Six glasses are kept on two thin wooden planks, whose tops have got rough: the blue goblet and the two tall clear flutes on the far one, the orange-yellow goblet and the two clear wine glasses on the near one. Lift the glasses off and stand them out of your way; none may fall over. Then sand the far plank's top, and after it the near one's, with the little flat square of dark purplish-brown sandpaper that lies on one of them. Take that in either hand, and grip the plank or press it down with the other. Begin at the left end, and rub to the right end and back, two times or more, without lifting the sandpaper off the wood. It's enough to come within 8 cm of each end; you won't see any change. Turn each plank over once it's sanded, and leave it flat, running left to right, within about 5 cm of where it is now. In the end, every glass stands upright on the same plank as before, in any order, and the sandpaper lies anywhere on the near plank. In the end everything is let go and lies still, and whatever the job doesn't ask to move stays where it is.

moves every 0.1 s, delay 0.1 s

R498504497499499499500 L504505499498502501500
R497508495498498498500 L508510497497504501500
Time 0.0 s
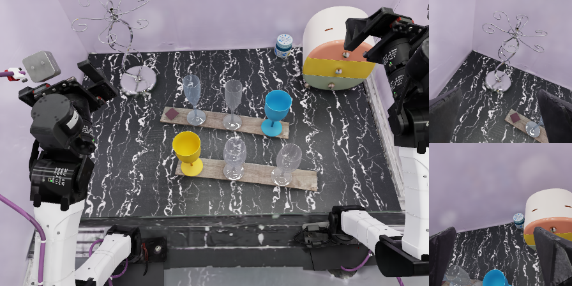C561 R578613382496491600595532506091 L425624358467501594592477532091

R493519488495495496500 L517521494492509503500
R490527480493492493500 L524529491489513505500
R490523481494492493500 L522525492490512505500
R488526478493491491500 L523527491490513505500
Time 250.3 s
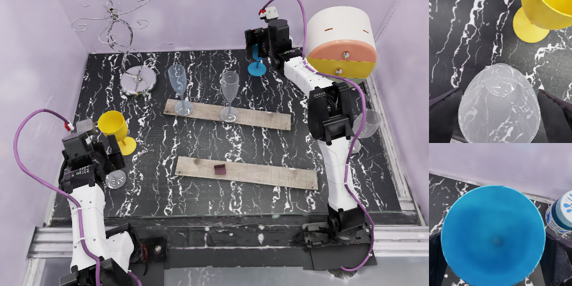C561 R535709466473539588595500530091 L411710348474572565593501537090

R501499499
R501498499
R500498499
R500499499
hold
hold
R500499499
R500499499
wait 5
R501499499500500500477 L501500500500500500466
R500499499500500500477 L500500499500499500466
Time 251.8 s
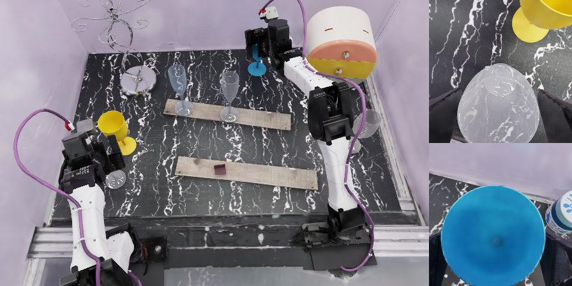C561 R535709466473539588595500530086 L411709348474571565593501536082

R501499499500500500482 L500500499500499500474
R500499499500500500491 L500501499500499500491
R500499499500500500491 L500501500499499500491
R500499499500500500491 L500500500500500500490
R500493499502500501490 L500494500501500500490
R501487499504500501490 L499488500503499501490
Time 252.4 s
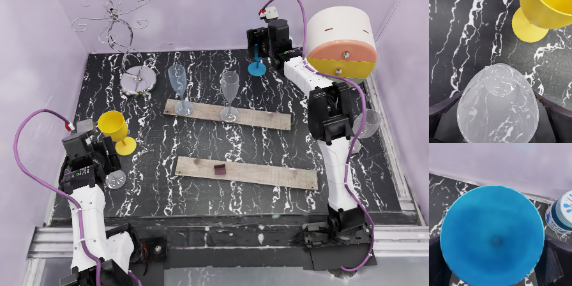C561 R535709466472539588595500530077 L411709347474571565593501536067

R500469499505500502490 L500471500504500501490
R500451501506500502490 L500454501505500502490
R500432493506500502490 L508434504505503502490
R501414485506500502490 L516420507506505502490
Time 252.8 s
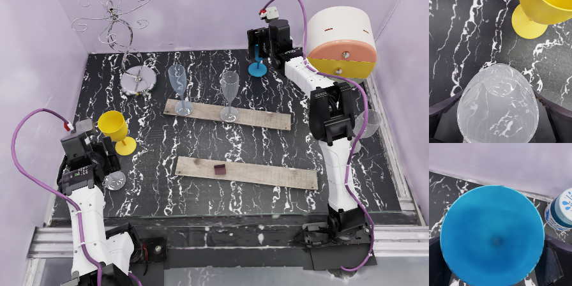C561 R535707465473540587595500530077 L412702347474571566593501536067

R501422486507500502490 L515440504504505501490
R503436477507499502490 L525466500501507500490
R504460469505499502490 L532489496498508499490
R506484459 L541492497498511499490
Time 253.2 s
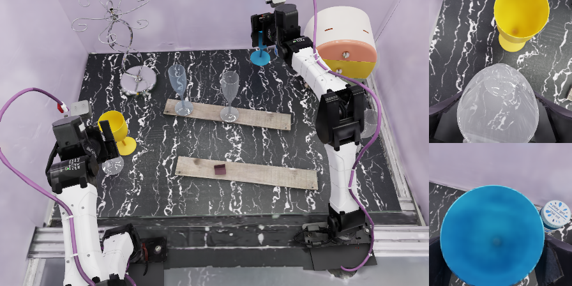C561 R537687458472536589595500530077 L419689348480568570596501527067

R504493469502499501490 L534488501500509499490
R502489472504498502490 L530485502502508500490
R500484471507498502490 L531483504504508500490
R500485463506497502490 L539483505505510501490
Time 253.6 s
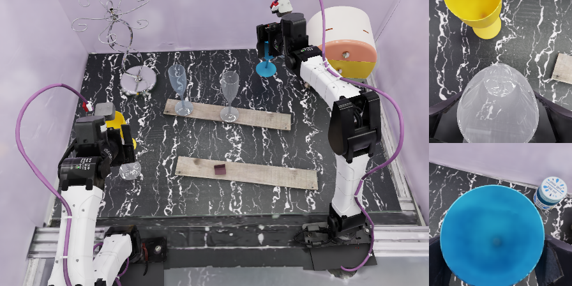C561 R541690445473540587595500530077 L431690348491571570599501512067

R498481471507497503490 L533483506505509500490
R496477472508497503490 L532483506505508500490
R495480471508497503490 L532483507505508499490
R497489462506497502490 L539482508505510499490
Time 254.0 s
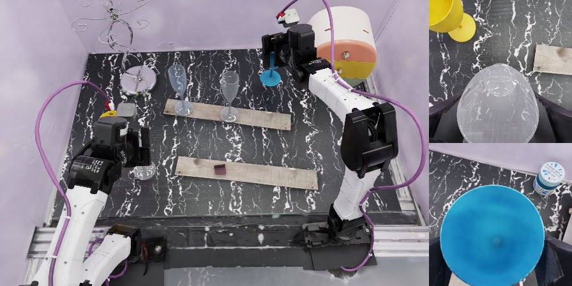C561 R543687434471539588595500531077 L443689347501570571600501497067

R496490470505497502490 L534483508505508499490
R496488471506497502490 L533482510505508498490
R497487471506497502490 L535481511506508498490
R498493463505497502490 L542480512507511497490
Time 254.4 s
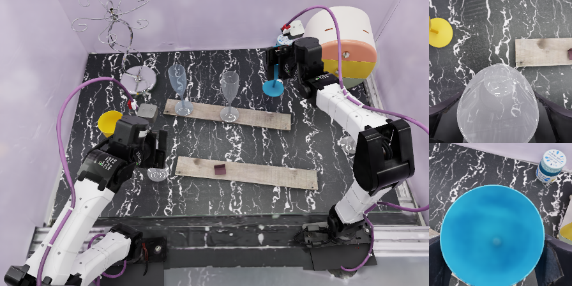C561 R545687421470538588595500533077 L454691347510573567599502483067

R497493470504497502490 L537478512508509497490
R496498476504497502490 L538477514508509496490
R496506480503498501490 L541477515508510496490
R496519476 L549476515508512495490
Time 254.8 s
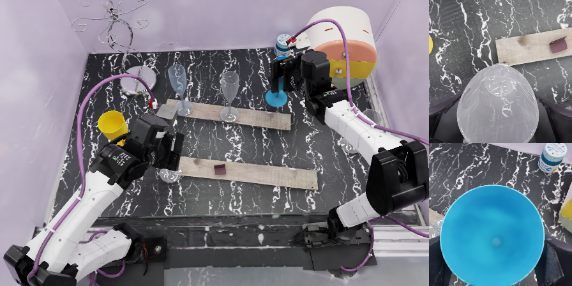C561 R547687411468536588594500534077 L465691347518574565595503470067

R495516482500498500490 L541477514508510495490
R494514492 L542477514508510494490
R495512502503499501490 L544476513508511494490
R495522503502499501490 L553476513507515494490
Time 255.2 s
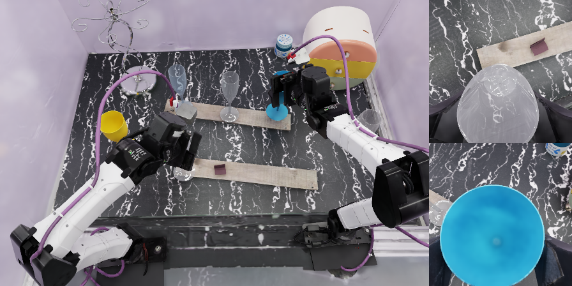C561 R547694404467539586593500536077 L475691348525574563592503460067

R495519503 L546477512507513494490
R494514505 L547478512507514494490
R493509508502499501490 L549477510507515493490
R493511508 L557476510507517493490
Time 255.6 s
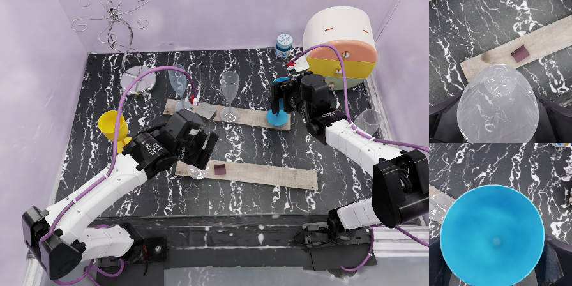C561 R547699403467539586593500536077 L487691349534574558585502448067

R493512508 L550477510506514493490
R493512507 L550478510506515493490
R493510507 L551478509506515493490
R493507506 L558477508506518493490
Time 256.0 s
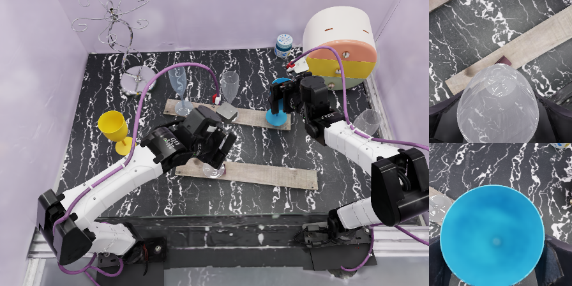C561 R547700403467538586593500536077 L499691350541574553578502437067

R493507506 L550478507506515493490
R494507505 L547487507505514494490
R497504503 L544495507505513494490
R499499502 L545499507504513495490
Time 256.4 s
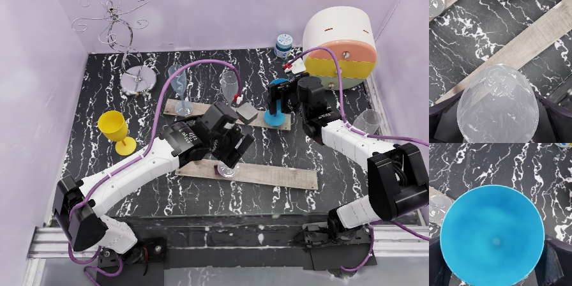C561 R546703404466539586593500537077 L510693351548574547569501428067

R499497501 L539503507504511494490
R500498501 L530501506504508494490
L523497507505505493490
L518499506505504494490
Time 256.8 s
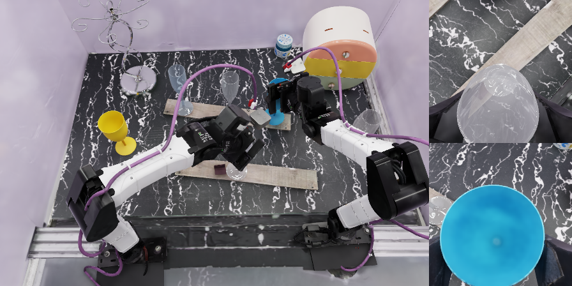C561 R546702405466538586593500537077 L517698351551574543564501423067

L515505504503504496490
L513507502502504497490
L512505502502503497490
L512503502502503497490
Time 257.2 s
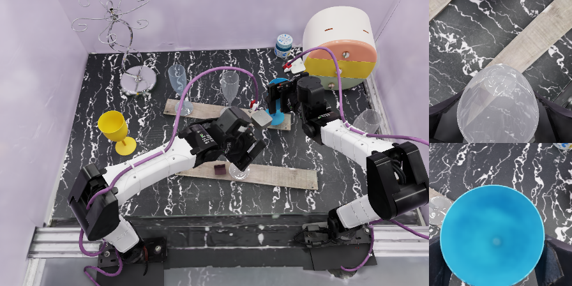C561 R546702405466538586593500537077 L518701352552574543563501422067

L511503503503503497490
L511504503502503497490
L511502502502503497490
L511499502502502497490
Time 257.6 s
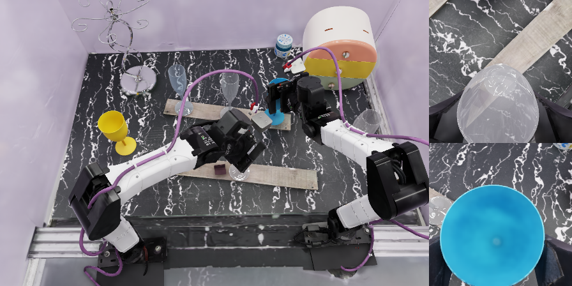C561 R546702405466538586593500537077 L518704352552575542563501422067

L511496503503502497490
L510495502503502496490
L510496502503502497490
L509496502502502497490
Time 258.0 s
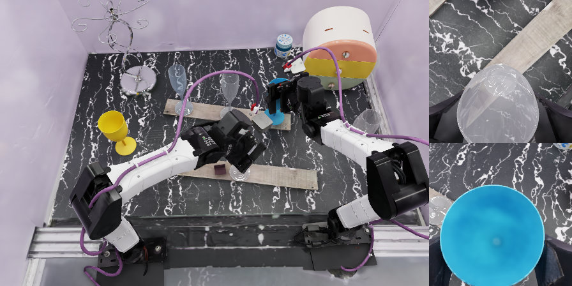C561 R546702405466538586593500537077 L518704352552574542562500422067

L509495502502502497490
L506496502502501498490
L504496502
L503497501
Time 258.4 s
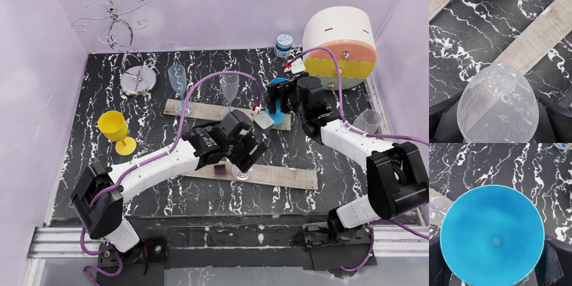C561 R546702405466538586593500537077 L520703352554572543561501421067

L501498501
L500498501
hold
hold
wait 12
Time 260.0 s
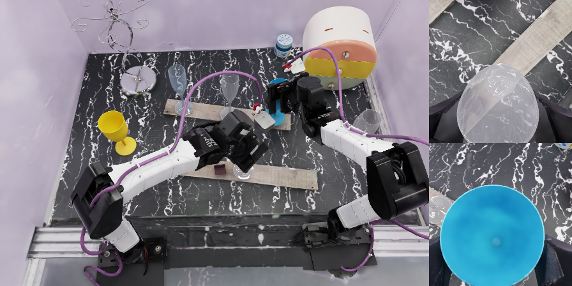C561 R546702405466538586593500537077 L521703352555572543561501421067

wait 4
R500503499 L499504499
R500506498 L498507499
R501510497 L498511498
R501514496 L497515498
R501517496 L496518497
R502521494 L495521497
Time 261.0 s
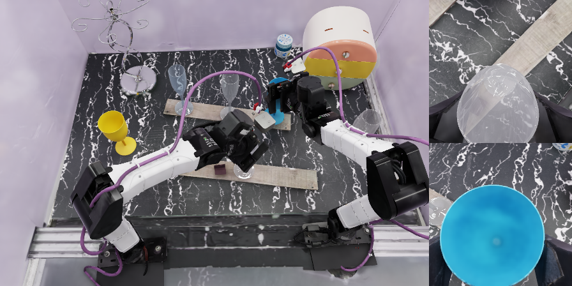C561 R546702405466537586593500537077 L521704352555572543561501421067

R502520495 L496517497
R501516495 L498512498
R501512496 L499508499
R501511496 L498508499
